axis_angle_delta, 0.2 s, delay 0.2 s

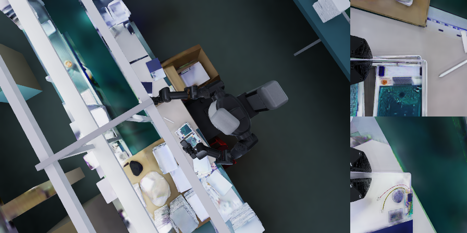R 514 -515 18, 55 -34 -76, -53 -85 0, 8. L 402 42 78, 6 -44 -90, -99 -15 0, 1. Camera 383 -145 1529, -3 -5 -100, -86 52 0

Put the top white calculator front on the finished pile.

right position: 0.1 0.2 0.0; gripper: 0.0
left position: 0.0 0.0 0.0; rotation: 0.91 -0.17 -0.38 0.1; gripper: 0.0
